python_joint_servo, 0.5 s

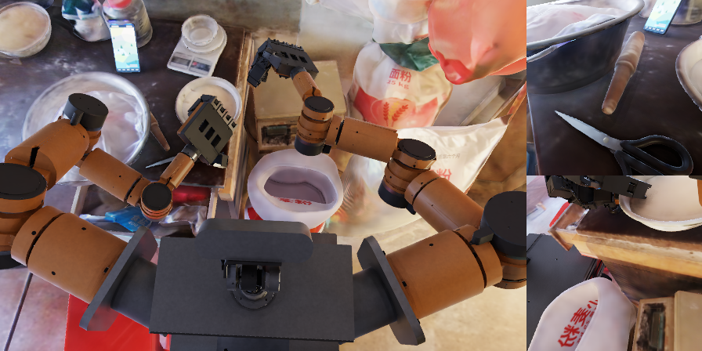R joints 160 -100 25 46 -6 -59 -75, 568 31 114, -37 58 -73, -75 28 60, 55, tips -95 -73 150, -107 -129 153, -83 -148 152, -37 -90 43, -18 -109 36. L joints -137 -78 7 99 -137 87 -52, 428 182 56, 35 50 -79, 93 -6 37, 0, tips -103 87 135, -86 97 131, -43 76 98, -36 90 43, -18 109 35. Camera -153 -10 1214, 35 1 -94, 4 -100 1
right.servo_j([2.786, -1.751, 0.430, 0.809, -0.098, -1.022, -1.308])
right.gripper.move(0.055)
right.move_thumb(-0.095, -0.073, 0.150)
right.move_index(-0.107, -0.129, 0.153)
right.move_middle(-0.083, -0.148, 0.152)
right.move_ring(-0.037, -0.090, 0.043)
right.move_little(-0.018, -0.109, 0.036)
left.servo_j([-2.391, -1.356, 0.129, 1.722, -2.384, 1.523, -0.908])
left.gripper.move(0.000)
left.move_thumb(-0.103, 0.087, 0.135)
left.move_index(-0.086, 0.097, 0.131)
left.move_middle(-0.043, 0.076, 0.098)
left.move_ring(-0.036, 0.090, 0.043)
left.move_little(-0.018, 0.109, 0.035)

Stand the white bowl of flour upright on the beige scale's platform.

right.move_thumb(-0.095, -0.072, 0.150)
right.move_index(-0.106, -0.128, 0.153)
right.move_middle(-0.083, -0.147, 0.152)
left.servo_j([-2.375, -1.426, 0.179, 1.734, -2.348, 1.520, -0.878])
left.move_thumb(-0.103, 0.087, 0.134)
left.move_index(-0.086, 0.097, 0.132)
left.move_little(-0.019, 0.109, 0.034)
